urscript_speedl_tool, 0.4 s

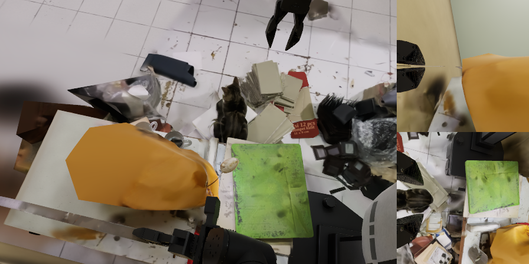R 261 742 608, -15 87 -46, -99 -10 12, 49. L -164 801 39, -92 32 21, 29 94 -18, 2. Camera 1050, 0 92 38, 100 0 0

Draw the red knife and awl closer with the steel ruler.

speedl(in_tool([0.000, 0.000, 0.000, 0.00, 0.00, 0.00]), a=5) # right
rq_move(118) # right
speedl(in_tool([-0.022, 0.096, 0.065, 0.15, 0.05, 0.10]), a=5) # left
rq_move(255) # left
